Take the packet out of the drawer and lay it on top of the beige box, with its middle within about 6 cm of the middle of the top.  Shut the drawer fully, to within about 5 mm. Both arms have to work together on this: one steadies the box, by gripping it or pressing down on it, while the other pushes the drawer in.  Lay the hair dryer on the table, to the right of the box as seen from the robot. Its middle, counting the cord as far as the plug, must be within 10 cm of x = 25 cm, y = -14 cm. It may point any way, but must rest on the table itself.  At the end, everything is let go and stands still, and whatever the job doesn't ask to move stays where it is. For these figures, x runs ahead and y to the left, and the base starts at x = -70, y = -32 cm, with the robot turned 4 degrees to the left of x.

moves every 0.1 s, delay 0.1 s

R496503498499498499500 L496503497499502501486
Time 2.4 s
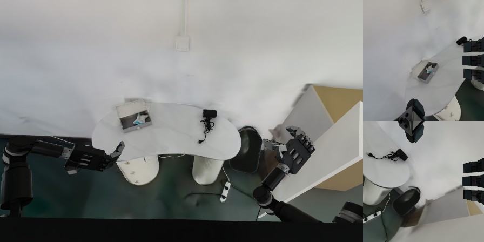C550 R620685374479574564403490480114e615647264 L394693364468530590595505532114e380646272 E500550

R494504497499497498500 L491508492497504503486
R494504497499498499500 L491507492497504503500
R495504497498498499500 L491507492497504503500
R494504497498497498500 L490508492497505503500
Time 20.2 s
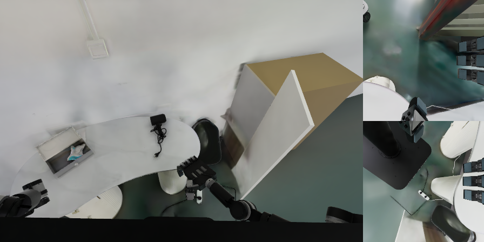C550 R514725327511595469494470405114e608648259 L290736278501600503460503408101e372641282 E500550

B517496478
B516496477
B516496477
B516496477
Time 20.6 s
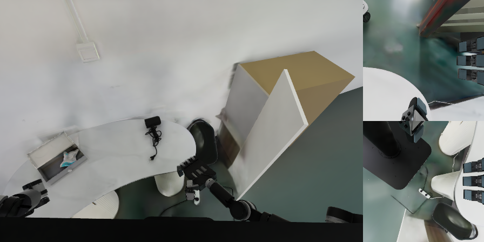C550 R514725327511595469494470405114e608648259 L290736278501600503460503408101e372641282 E500550

B516496477
B517496477
B517496478
B517496478
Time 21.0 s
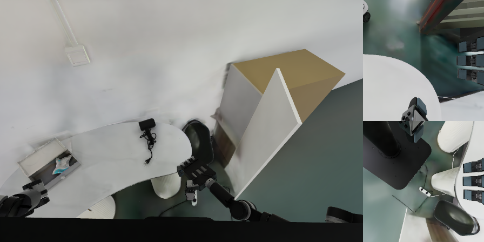C550 R514725327511595469494470405114e608648259 L290736278501600503460503408101e372641282 E500550

B516496478
B516496478
B516496477
B516496477
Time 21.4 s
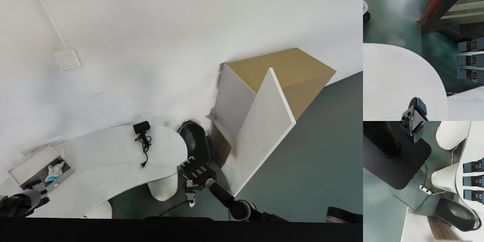C550 R514725327511595469494470405114e608648259 L290736278501600503460503408101e372641282 E500550

B517496477
B517496477
B517497478
B516497478
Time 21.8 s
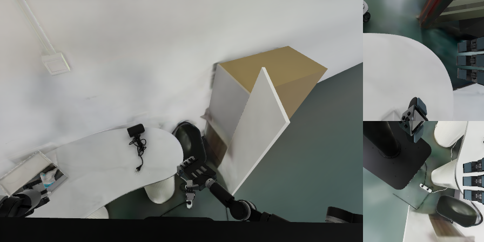C550 R514725327511595469494470405114e608648259 L290736278501600503460503408101e372641282 E500550

B516497478
B516496478
B516496477
B517496477
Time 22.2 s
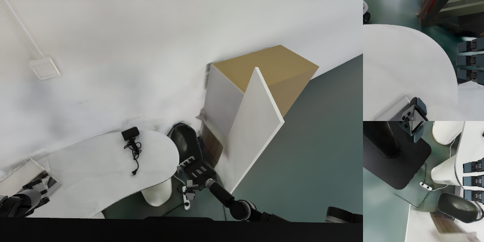C550 R514725327511595469494470405114e608648259 L290736278501600503460503408101e372641282 E500550

B517496477
B517496477
B516496477
B516496478
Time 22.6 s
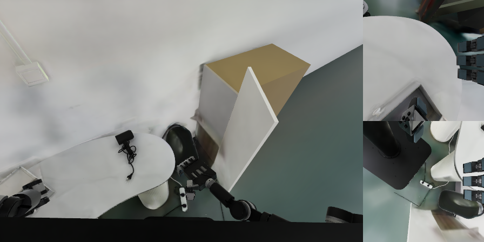C550 R514725327511595469494470405114e608648259 L290736278501600503460503408101e372641282 E500550

B516497478
B516497478
B517497477
B517496477
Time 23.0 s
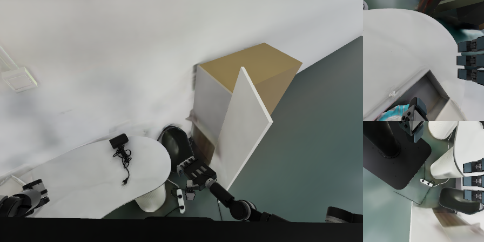C550 R514725327511595469494470405114e608648259 L290736278501600503460503408101e372641282 E500550

B517496477
B516496477
B516497477
B516497478
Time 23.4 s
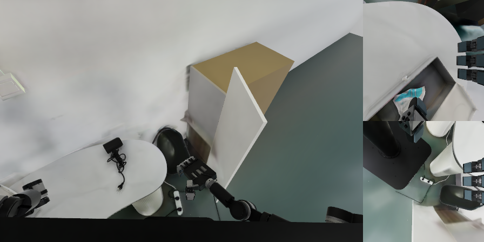C550 R514725327511595469494470405114e608648259 L290736278501600503460503408101e372641282 E500550

B516497478
B513497483
B508498489
B505499493
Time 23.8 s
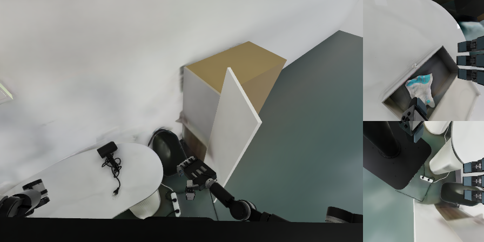C550 R514725327511595469494470405114e608648259 L290736278501600503460503408101e372641282 E500550

hold
hold
hold
hold
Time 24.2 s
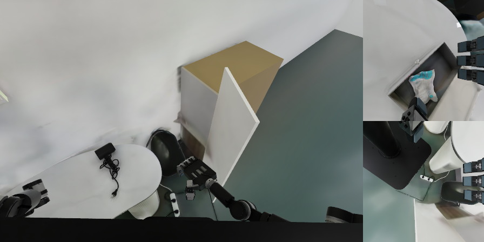C550 R514725327511595469494470405114e608648259 L290736278501600503460503408101e372641282 E500550

hold
L499506501
L497510502
R500502499 L496512503
L496513503
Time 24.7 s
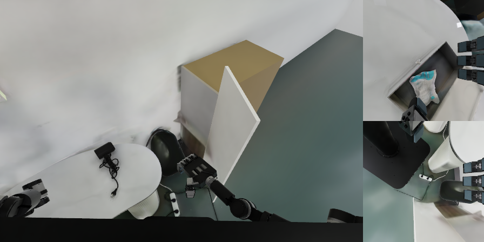C550 R514722329511595470493471405114e607648257 L290736278501600502461503408101e372641282 E500550

L496513503
R501497501 L496513503500501501500
R502496501 L498513502
R502496501 L499514501
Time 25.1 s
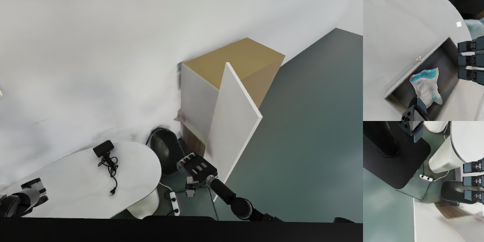C550 R513717328511595470493471405114e606647252 L288735279501600502460502408101e371640283 E500550

R503495501 L499513500
R502495502 L499513500
R503495502 L500513501
R503496501 L500513501
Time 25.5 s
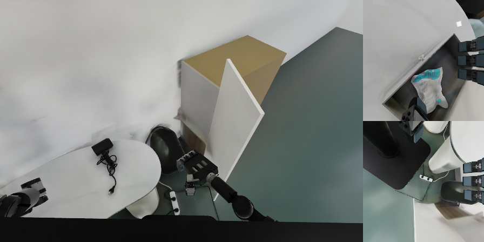C550 R513712328510595470493470405114e602646246 L288735279501600502460502408101e371640283 E500550

R503496501 L500509500
R504496501 L500508500
R505496502 L500508500
R503498501 L500509500
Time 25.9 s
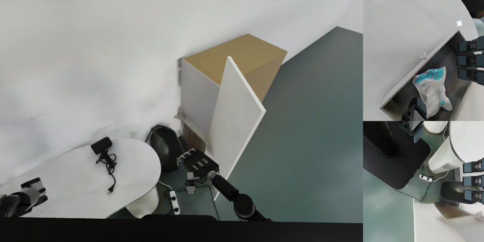C550 R513707329510595470493471405114e597645241 L287734280501600502460502408101e371640283 E500550

R503498500 L500505500
R503498501 L500505500
R502498501 L500506500
L500507500
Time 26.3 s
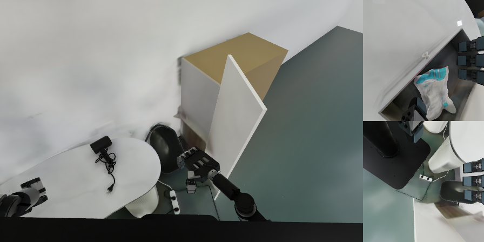C550 R514705329510595470493471405114e593643237 L287734280500600502460502408101e371640283 E500550

L500506500
R502499500 L500504501
R502498500 L500504500
L500505499
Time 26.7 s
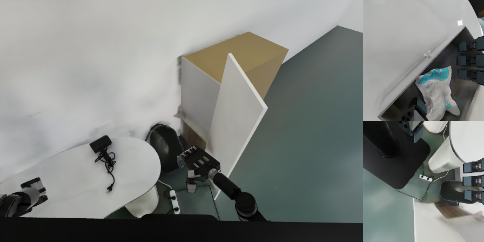C550 R514703329510595470493471405114e590642235 L287734280501600503460503409101e371640283 E500550

L499504499
L499504500
L500503500
L500503500
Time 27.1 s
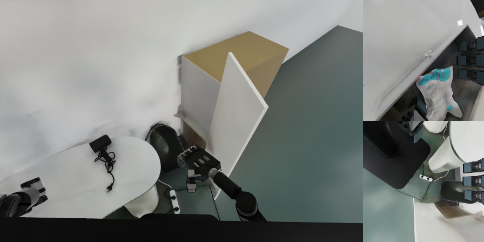C550 R514702329510595470493471405114e588641234 L287734280501600503460503408101e371640283 E500550

L500503499
L500503500
L500503500
L500503499
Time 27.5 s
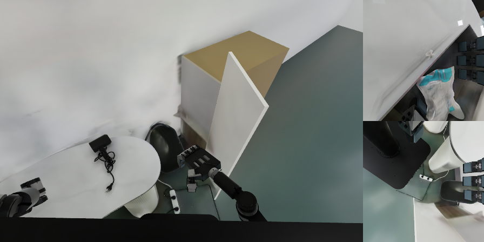C550 R514701329510595470493470405114e587640233 L287735280501600503460503408101e371641283 E500550

L499503499
L499503500
L500503500
L500503500
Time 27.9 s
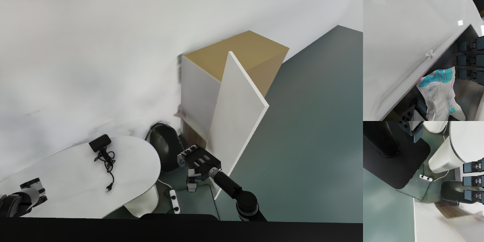C550 R514700329510595470493471405114e586640232 L287735279501600502460503409101e371641283 E500550

L500503499
L500503499
L500502500
hold
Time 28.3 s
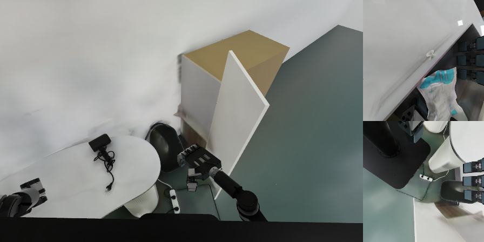C550 R514699329510595470493471405114e585639231 L287735279501600502460502409101e372641283 E500550

hold
hold
L499501500500500500460
L498501501500500500460
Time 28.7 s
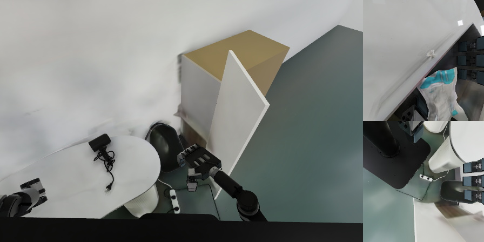C550 R514699329510595470493471405114e584639231 L287734279500600503460502409081e372641283 E500550

L498502501
L498502501500501500500
L498502501
L498502501
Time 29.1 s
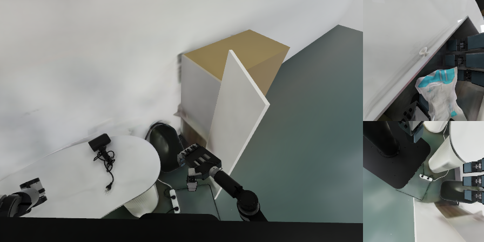C550 R514698329510595470493471405114e584638231 L287734280500600503459503409060e371641283 E500550

hold
hold
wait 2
L501500503498501496500
L500496500497501494500
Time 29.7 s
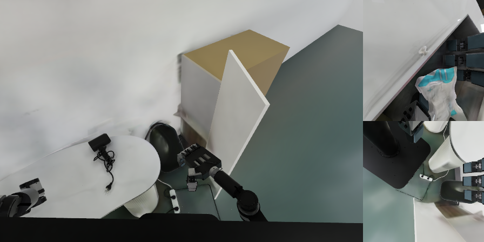C550 R514698328510595470493471405114e583639231 L286735280501600502459503409060e371640285 E500550

Re496501498 L499489499496500491500e491462577
Re489503494 L499485500494500488500e486455593
R500506499 L505484498492500482500e483452577
R499503500 L506484502494499483500e483457549
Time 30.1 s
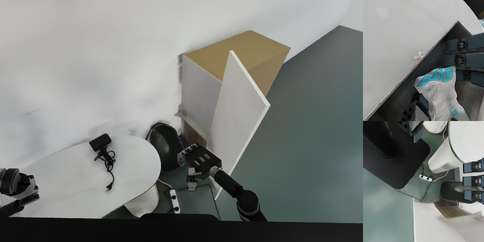C550 R514698329510595470493470405114e583638231 L286732279516599494458501409060e367630301 E500550

L503487506496499487500
L504490503497500492500
L509494500499500497500
L511496497
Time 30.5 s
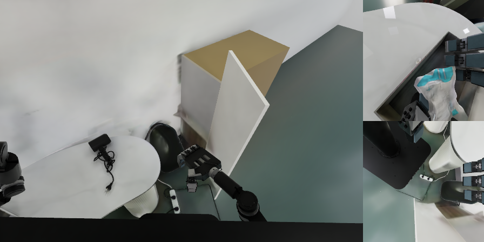C550 R514699328510595470493470405114e584639231 L287726279531594487458502409060e362617314 E500550

L511496496
L509494497501500502500
L507492498502500504500
L503490499503501506500
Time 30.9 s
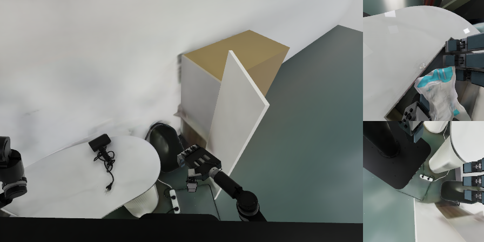C550 R514699328510595470493470405114e584639231 L291724278529595489459502409060e364615317 E500550

L501489500504500508500
L500488500504500509500
L500488500503500509500
L501488500503500509500
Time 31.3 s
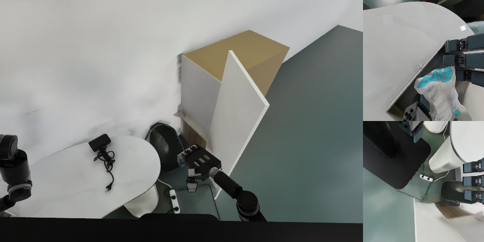C550 R514699328510595470493470405114e584639231 L291718277517598495458502409060e368615319 E500550

L501489500504500509500
L500489500504500508500
L500488500504500508500
L500494500502500505500
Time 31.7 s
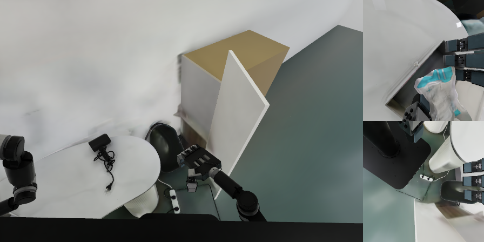C550 R514699328510595470493470405114e584639231 L291713277503600501458502409060e372616319 E500550

hold
hold
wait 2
L495501502
L490500504
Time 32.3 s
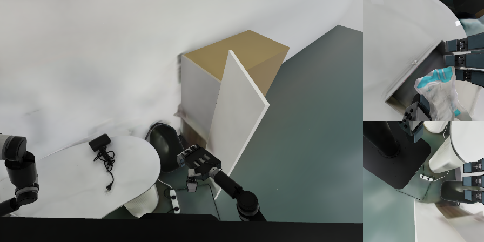C550 R514699328510595470493470405114e584639231 L291712278500600502458502409060e372617319 E500550

L489500504
L488501504500501500500
L488501504
L488501503
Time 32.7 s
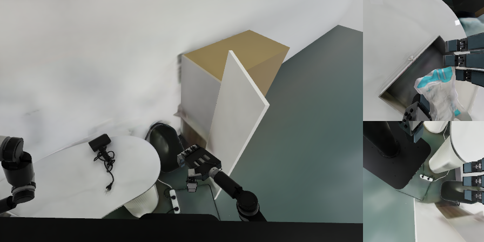C550 R514699328510595470493470405114e584639231 L287712280500600502457502410060e370617318 E500550

L489501503
L489501504500501500500
L488501504
L488501504
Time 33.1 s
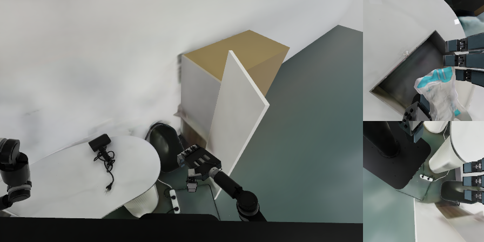C550 R514699328510595470493470405114e584639231 L282712281501600502456502410060e368617317 E500550

L488500504500501500500
L489500504
L489501504
L488501504500501500500
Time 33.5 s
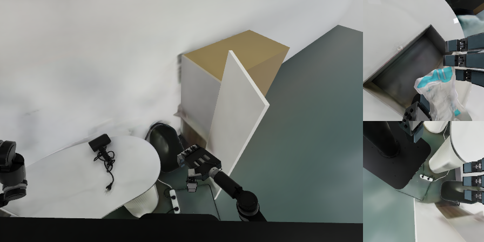C550 R514699328510595470493470405114e584639231 L277712283501600502455502410060e366618315 E500550

L488501503
L488501503
L488500504501501500500
L488500504
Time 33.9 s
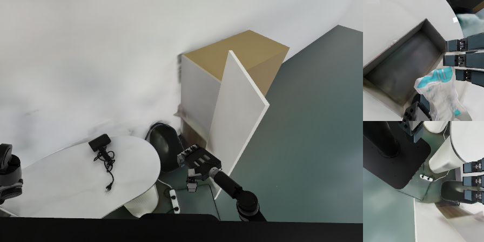C550 R514699328510595470493470405114e584639231 L272713285501600502455502411060e363619313 E500550

L489501503
L489501503500501501500
L493501502
L494501502
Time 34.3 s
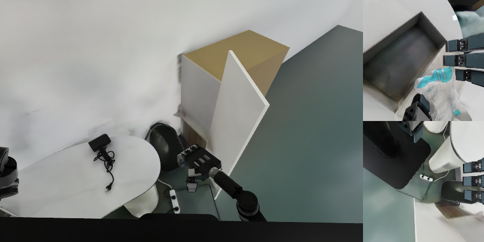C550 R514699328510595470493470405114e584639231 L267713286501600503453503412060e361620311 E500550

L492501502
L493501502
L494502502
L494503502
